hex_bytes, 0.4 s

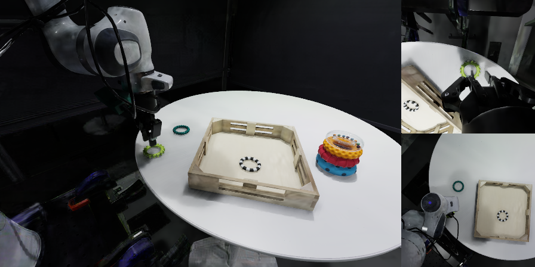R -164 327 499, 0 100 0, -69 0 73, 38. Camera 361, 0 52 85, 100 0 0

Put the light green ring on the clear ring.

80E7FA88B800800800917
